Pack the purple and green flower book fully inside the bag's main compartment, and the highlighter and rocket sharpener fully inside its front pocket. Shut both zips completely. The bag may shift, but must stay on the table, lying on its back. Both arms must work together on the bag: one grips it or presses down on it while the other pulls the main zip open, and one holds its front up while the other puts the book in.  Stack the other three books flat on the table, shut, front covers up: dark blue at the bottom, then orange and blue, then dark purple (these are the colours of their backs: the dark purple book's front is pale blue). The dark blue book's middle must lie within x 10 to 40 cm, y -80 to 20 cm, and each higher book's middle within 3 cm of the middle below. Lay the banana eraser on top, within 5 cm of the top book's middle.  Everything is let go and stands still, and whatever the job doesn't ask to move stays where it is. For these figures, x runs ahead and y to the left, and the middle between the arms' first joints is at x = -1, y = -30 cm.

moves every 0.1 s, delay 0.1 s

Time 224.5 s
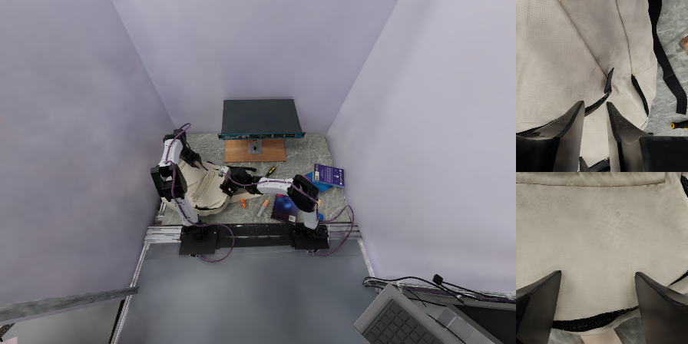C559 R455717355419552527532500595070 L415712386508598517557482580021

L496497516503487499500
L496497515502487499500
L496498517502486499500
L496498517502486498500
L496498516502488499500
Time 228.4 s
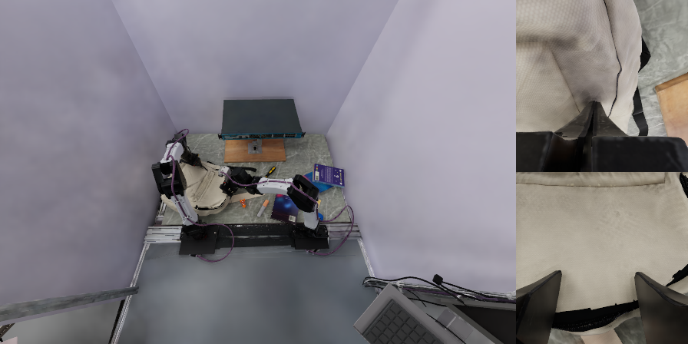C559 R455717355419552527532500595070 L412723393507597521533478592000

L511498492
L508497492
L506495492
L505495492
L505495492
L505495492
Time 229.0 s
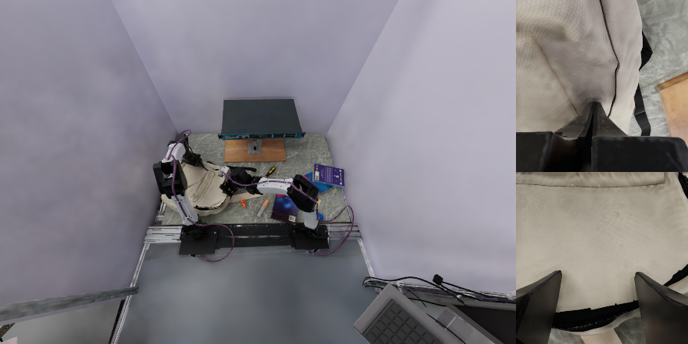C559 R455717355419552527532500595070 L414725393507598521535478591000

L505495492
L503496493
L502498495
L500500497
L500501498
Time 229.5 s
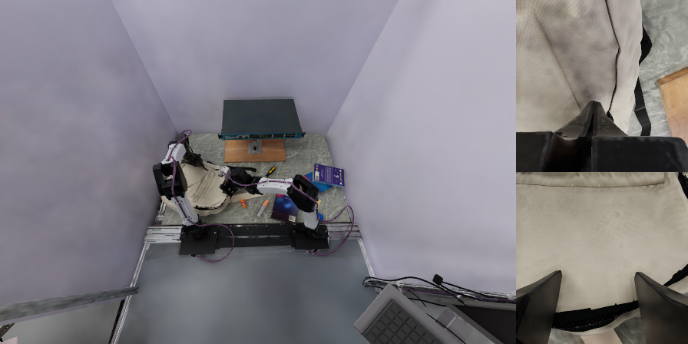C559 R455717355419552527532500595070 L415723392506597522535477591000

L500501498
L501501498
L500501498
L500501498
L500501498
L500501498
L501501498
L500501498
L500501498
L501501498
L501501498
L501501498
L500501498
hold
L501498497
L502496496
L502493496
L503491495
L503488494
L504487495
L505486496
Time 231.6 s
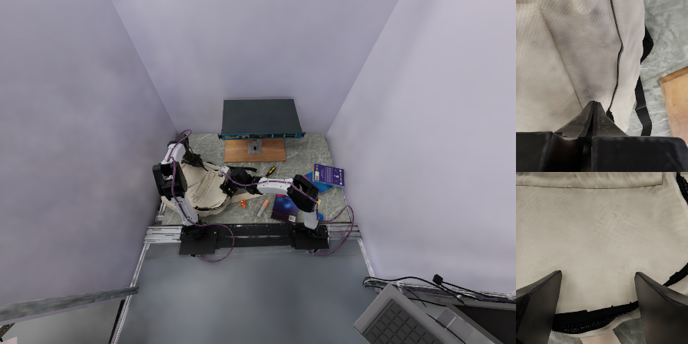C559 R455718355419552527532500595070 L415722390506598521534478592000

L506487497
L506487497
L505487498
L503488500
L502491501
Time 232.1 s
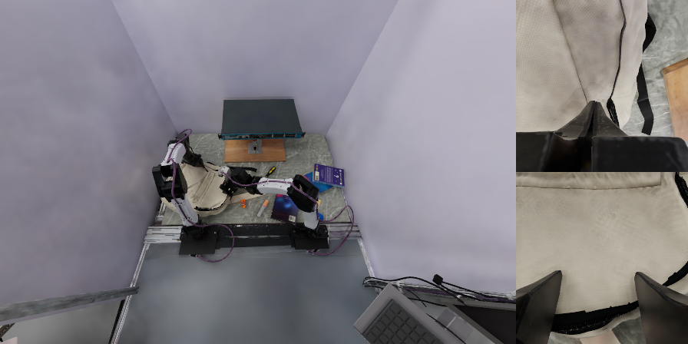C559 R455718355419552527532500595070 L417719388507598519534479592000

L501493503
L500494504
L496492505
L493491506
L491490506
L490490508
L487491511504501501500
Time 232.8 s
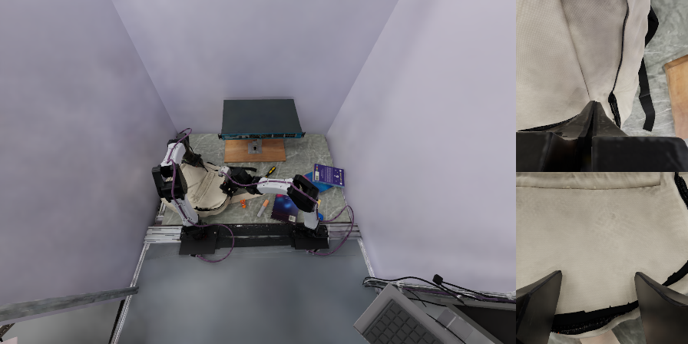C559 R455718355419552527532500595070 L417718387508598518534481592000

L484492513504501501500
L484493515505500501500
L488495518506501501500
L490498519507501501500
L492499519506501501528
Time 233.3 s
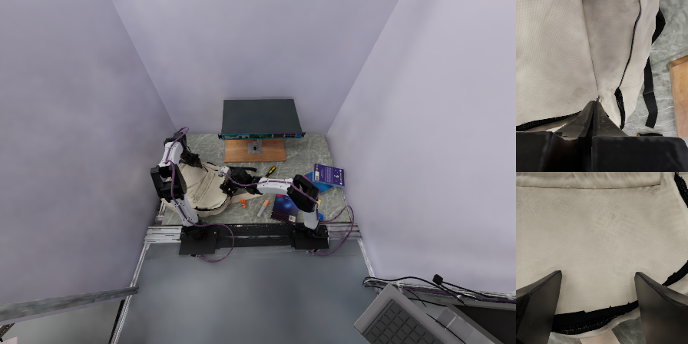C559 R455718355419552527532500595070 L415715385508599515534483593000

L492499520507501501528
L492499520507501501524
L493500518506501501500
L494500515506501501500
L497499511504500501500
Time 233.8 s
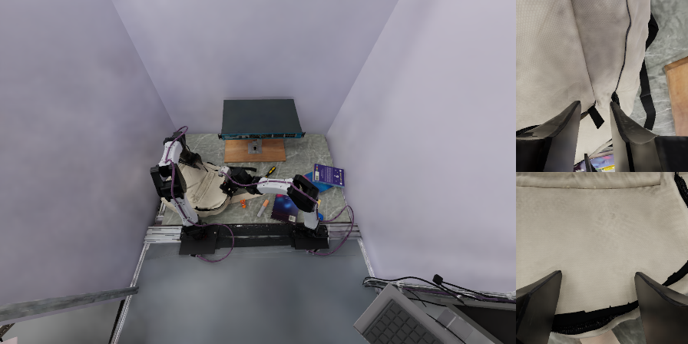C559 R455718355419552527532500595070 L413716388507598517535481592028

L499499506
L500499503
hold
hold
hold
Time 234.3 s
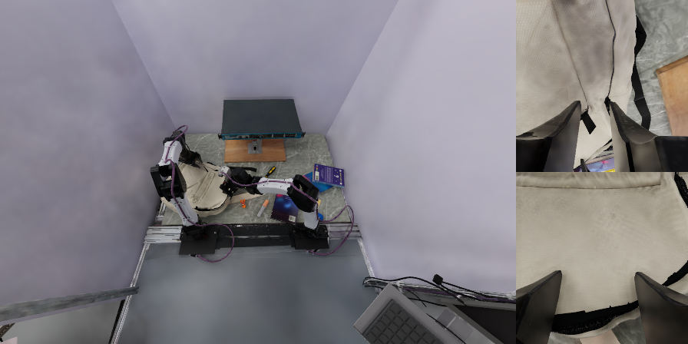C559 R455718355419552527532500595070 L413715390506598521535479591028

hold
L508502496500500499506
L515503492500500499506
L515503492500500500505
L517503488
L519499487
L518499486
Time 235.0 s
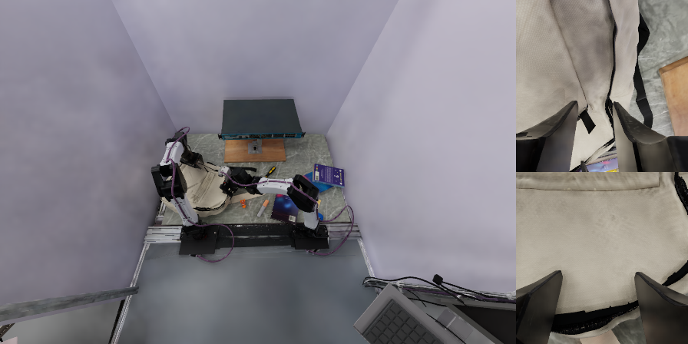C559 R455718355419552527532500595070 L415717389507598520536479591033

L514499488
L511500490
L510501491
L512502490
L513502489
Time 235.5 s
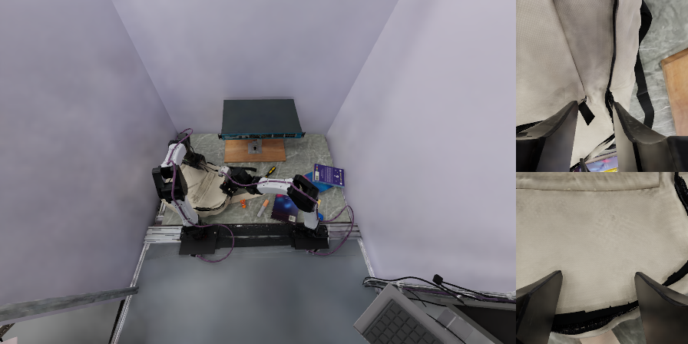C559 R455718355419552527532500595070 L419717388507597521536478591033

L513502489
L510502489
L507501490
L504501491
L503500491499498501467
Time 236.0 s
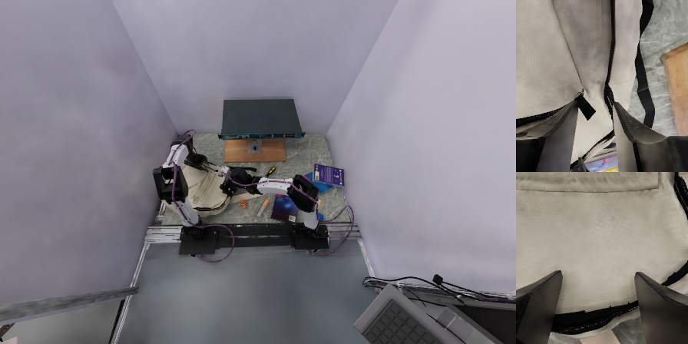C559 R455718355419552527532500595070 L422718387508597521536477591033

L503500491499498501467
L503500491499499501479
L504500492499499500485
L504500493498500500486
L504501494497500499486
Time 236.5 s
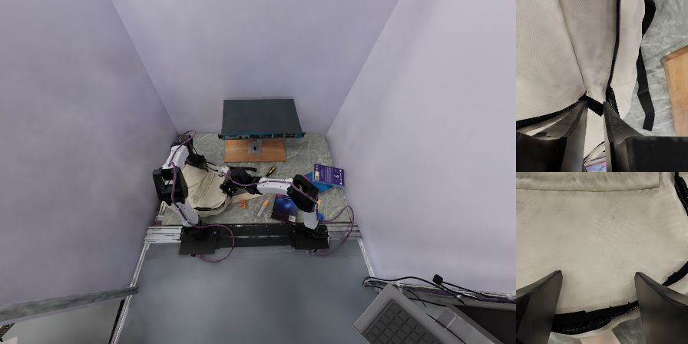C559 R455718355419552527532500595070 L422718386505597523534477591015

L504502494497501499490
L504501495
L504501496
L503501496
L503501496
L503501496
L503501496
L503501497
L503501497
L503501497
L502501498
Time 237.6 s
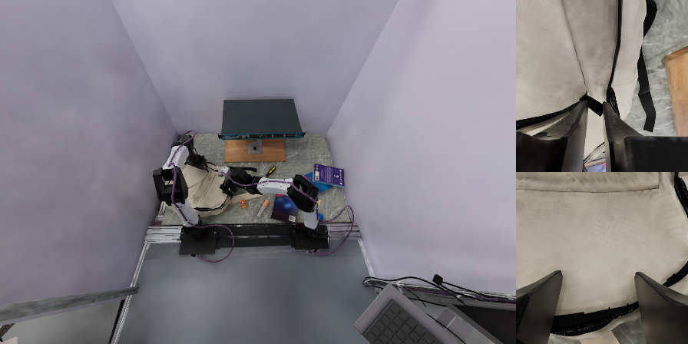C559 R455718355419552527532500595070 L422718386505597522535478591014

hold
hold
hold
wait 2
L499501501500499500514
L499501501500499500506
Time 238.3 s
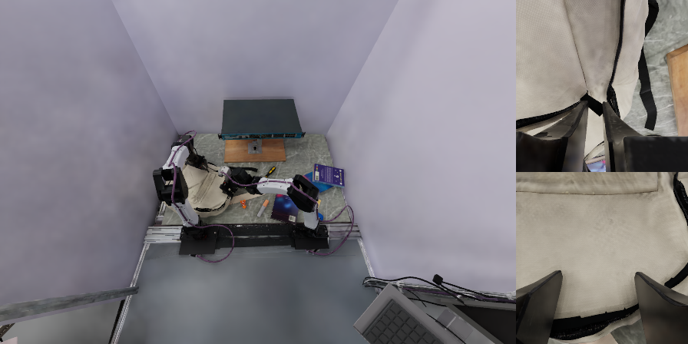C559 R455718355419553527532500595070 L423718385506598521535478591014

L499501501500500500505
L494501506502499502500
L491502506504499503500
L491504504504498503500
L492504504504499503500
